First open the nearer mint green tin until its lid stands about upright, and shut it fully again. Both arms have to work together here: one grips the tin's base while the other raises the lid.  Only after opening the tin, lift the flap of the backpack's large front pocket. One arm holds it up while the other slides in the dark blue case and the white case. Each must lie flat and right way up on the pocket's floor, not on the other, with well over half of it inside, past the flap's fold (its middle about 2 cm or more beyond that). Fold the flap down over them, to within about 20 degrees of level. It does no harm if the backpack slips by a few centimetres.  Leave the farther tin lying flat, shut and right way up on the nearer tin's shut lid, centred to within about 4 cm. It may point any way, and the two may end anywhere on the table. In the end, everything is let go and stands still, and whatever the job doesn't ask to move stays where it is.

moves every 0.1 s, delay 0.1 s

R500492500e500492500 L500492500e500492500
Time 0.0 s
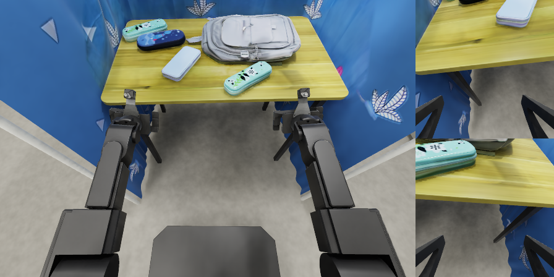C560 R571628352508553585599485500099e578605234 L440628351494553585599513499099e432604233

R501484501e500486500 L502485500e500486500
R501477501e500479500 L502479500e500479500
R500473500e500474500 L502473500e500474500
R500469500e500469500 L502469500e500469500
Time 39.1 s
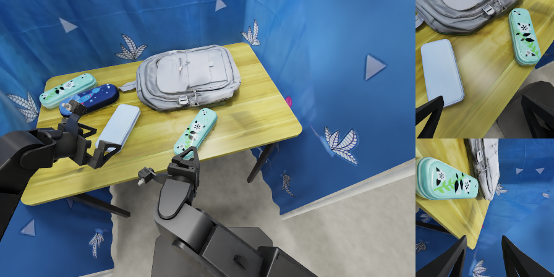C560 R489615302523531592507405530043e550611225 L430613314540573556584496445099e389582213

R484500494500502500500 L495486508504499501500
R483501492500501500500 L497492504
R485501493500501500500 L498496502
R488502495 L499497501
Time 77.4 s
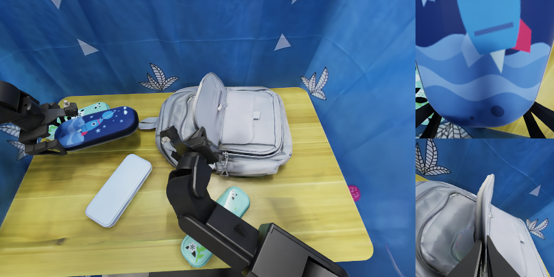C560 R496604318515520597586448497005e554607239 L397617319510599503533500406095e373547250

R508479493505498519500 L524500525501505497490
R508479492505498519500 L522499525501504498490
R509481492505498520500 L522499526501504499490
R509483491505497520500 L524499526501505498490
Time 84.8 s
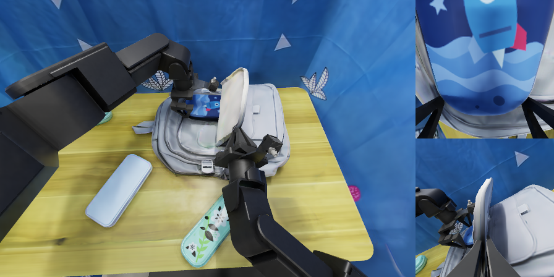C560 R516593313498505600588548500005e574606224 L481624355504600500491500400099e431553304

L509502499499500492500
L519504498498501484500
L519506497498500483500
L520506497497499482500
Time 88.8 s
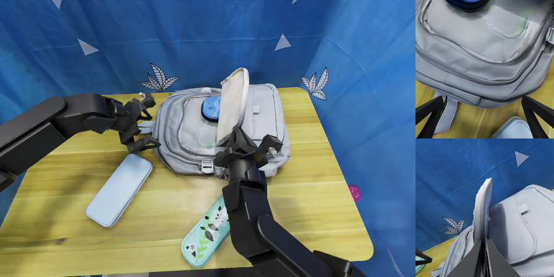C560 R516594313498505600588548499005e574606224 L458617324552582523539501408100e383561258

L497499501
hold
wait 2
Le505513494
Le511525488
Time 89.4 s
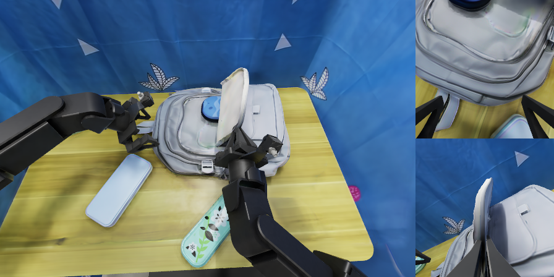C560 R516593313498505600588548500005e574606224 L455616325550583523539503408100e383563256

L503502501e516534485
L509503500e522538487
L501503500e522537485
L493503501e523535483
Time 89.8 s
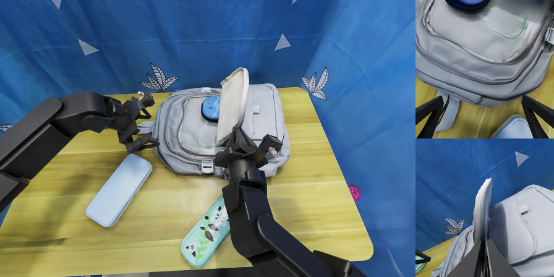C560 R516593313498505600588548500005e574606224 L458616325552582523538502408100e388572252

L495503500e524534485
L500503498
L498503498
L494503498
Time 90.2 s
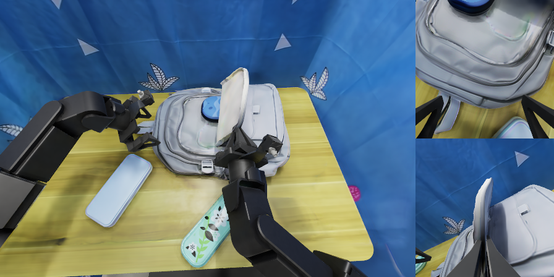C560 R516593313498505600588548500005e574606224 L458616325553582524539502408100e392578249

L495502499
L500502499
L502502499
hold
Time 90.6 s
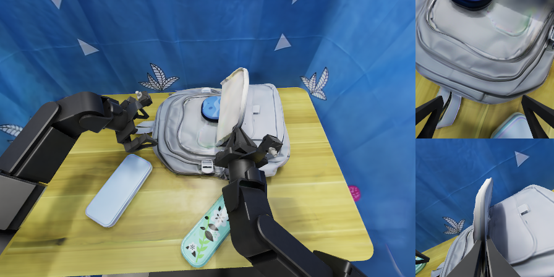C560 R516593313498505600588548500005e574606224 L457616325552582524539502408100e393580248

hold
hold
hold
L493502487500496500500
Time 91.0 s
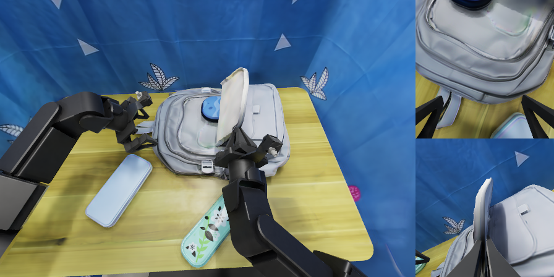C560 R516593313498505600588548500005e574606224 L456616325551582524539502408100e393580245

L485502474500492499500
L482502462501491499500
L485498475502494501500
L485494479502495501500
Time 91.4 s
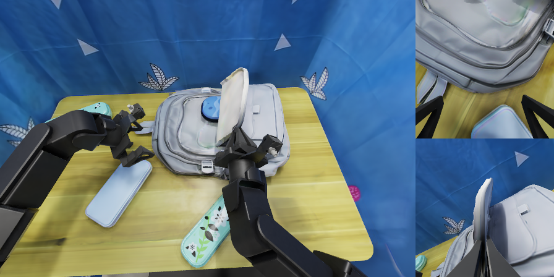C560 R516593313498505600588548500005e574606224 L451619313550582529551500414100e391581231

L484493477503492499500
L478498466502491500500
L485500473500495501500
L488496479502495500500
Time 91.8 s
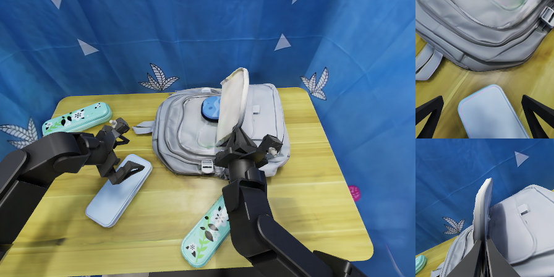C560 R516593313498505600588548500005e574606224 L445620303547581534560499420100e388579218

L484494478503492500500
L479500464501491501500
L488498475501495500500
L488495479502494500500
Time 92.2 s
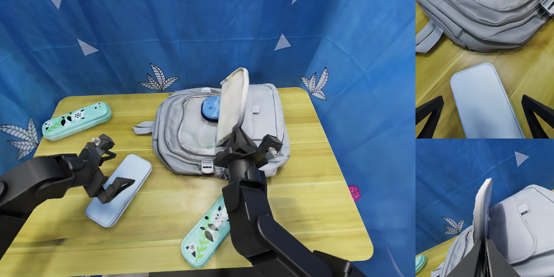C560 R516593313498505600588548500005e574606224 L438620293543580542570500428100e388574201

L484494479503492499500
L482499466501491499500
L489500476500494500500
L491497480501493499500
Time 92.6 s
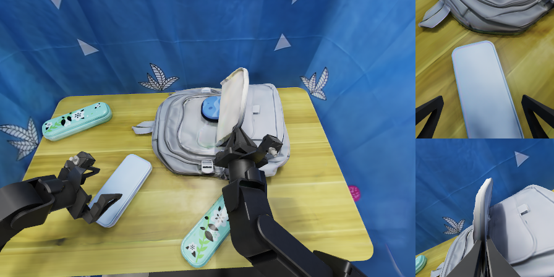C560 R516593313498505600588548500005e574606224 L431621283539580546577500436100e389569189

L488496477503492499500
L484500468501491499500
L491500476500493499500
L492497485501494499500
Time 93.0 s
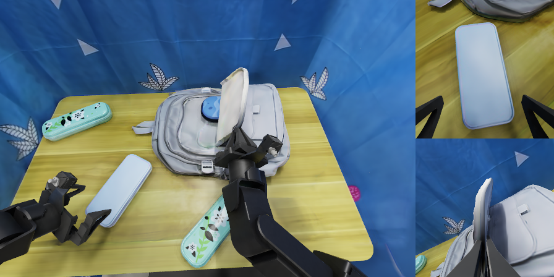C560 R516593313498505600588548500005e574606224 L426621273534579551584500445100e393564176

L493495488502495499500
L493499485501496499500
L495499487501497499500
L495498491501497500500
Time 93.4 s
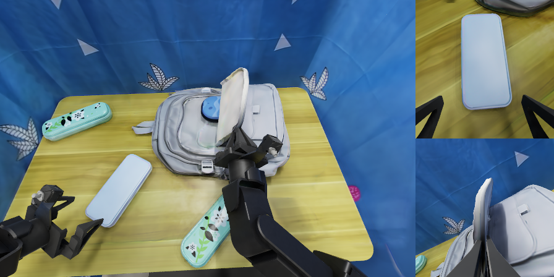C560 R516593313498505600588548500005e574606224 L423621268531578555587499451100e396561169

L497499493
L499499495501498500500
L499498495
L498498494501498499500
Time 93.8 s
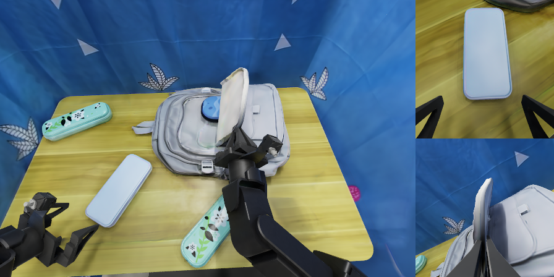C560 R516593313498505600588548500005e574606224 L421621265529578556589500454100e398559166

L498498495
L500498497
hold
L501499501
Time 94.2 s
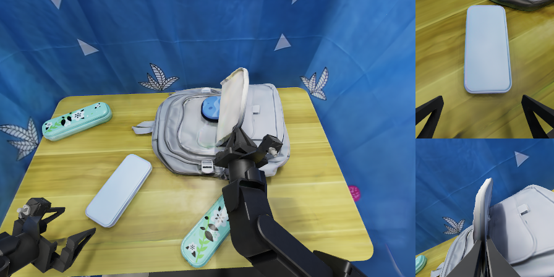C560 R516593313498505600588548500005e574606224 L420621263529578556589500455100e399558164

L502499501
L501498501
L501499501
L501499501
L502499501
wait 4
L503515500501499500500
L506530500
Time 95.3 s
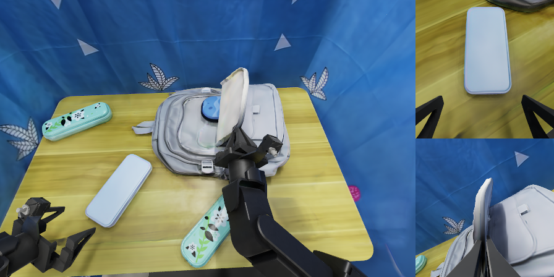C560 R516593313498505600588548500005e574606224 L420620264528576558589502454100e400559164

L508532499499497498500
L505530500498498499500
L502525502
L502524503
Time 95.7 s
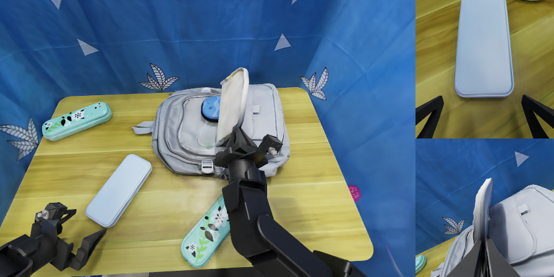C560 R516593313498505600588548500005e574606224 L422631264528576558590501456100e404564165

L501517501
L503511504
L504508508
L505507510
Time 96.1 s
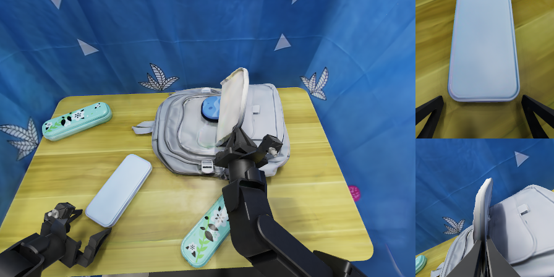C560 R516593313498505600588548500005e574606224 L424634266528576558590501456100e405568167

L503507506
L502506505
L503506506
L504504508
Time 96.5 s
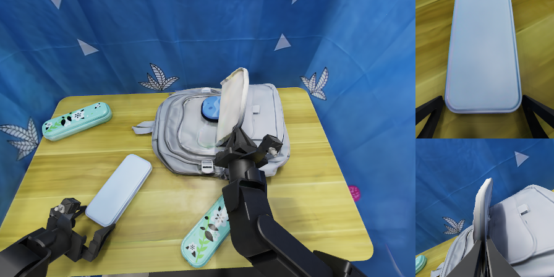C560 R516593313498505600588548500005e574606224 L424635268528576558590501456100e405570169

L504505508
L503505505
L502504503
L500504501
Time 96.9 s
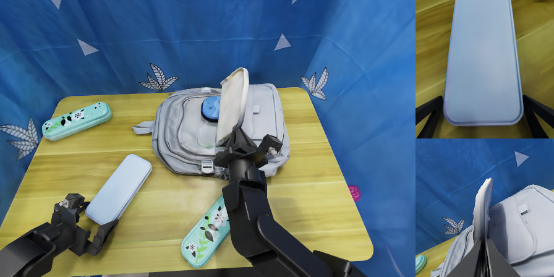C560 R516593313498505600588548500005e574606224 L425635270528576558590501456100e405571170

L500504500
L500504501
L500504501
L500503501
L500502500
hold
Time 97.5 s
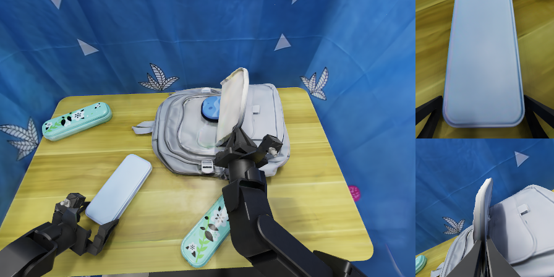C560 R516593313498505600588548500005e574606224 L426636270528577558590500456100e405572170

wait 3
L500501500501499500460
L500501500500499500460
L500501500500500499460
L500501500500500499460
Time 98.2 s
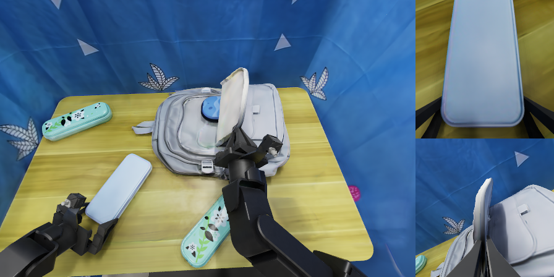C560 R516593313498505600588548500005e574606224 L426636270527576558590501456092e406572170

L499501499500500500460
L499501500
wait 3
L499481499
L499462499
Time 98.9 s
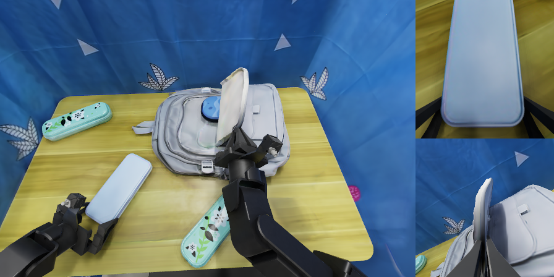C560 R516593313498505600588548500005e574606224 L426636269528577557591498458092e404571170

L501448507502505501490
L502442519504509502490
L503457534505515502490
L506472541506520501490
